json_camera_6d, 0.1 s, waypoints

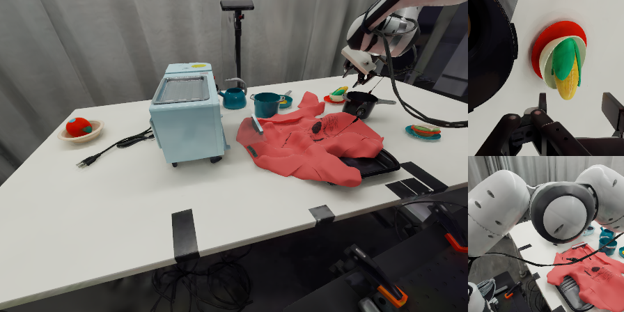R 526 -341 861, 3 36 93, -49 -81 33, 62. Camera 399, -4 -78 -62
{"arm": {"position": [0.526, -0.341, 0.861], "rotation": [-0.872, 0.465, -0.152, -0.488, -0.809, 0.328], "gripper": 0.062}}

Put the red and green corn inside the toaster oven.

{"arm": {"position": [0.537, -0.329, 0.906], "rotation": [-0.868, 0.478, -0.134, -0.493, -0.804, 0.332], "gripper": 0.062}}
